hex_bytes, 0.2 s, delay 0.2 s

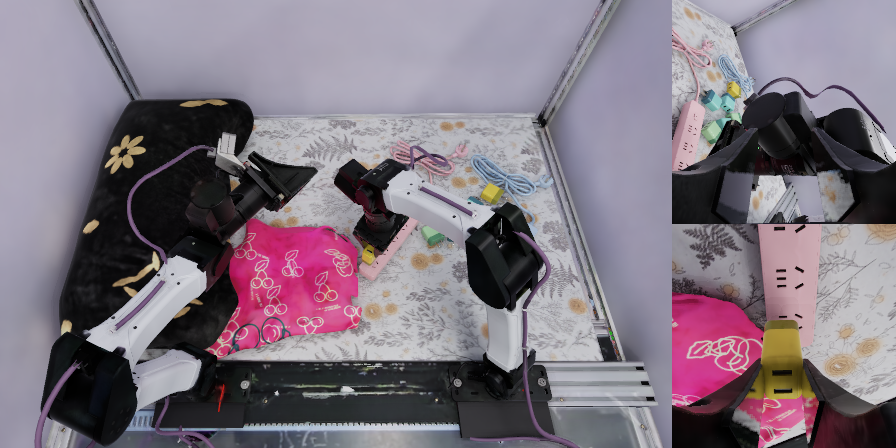R 73 871 457, 14 98 17, 79 0 -62, 27. L -65 651 495, 65 -2 76, 31 -90 -30, 43. Camera 964, -1 86 51, 100 1 0

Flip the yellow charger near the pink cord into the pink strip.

7F38078327E27EC7F9DAB8008008008008008007E4
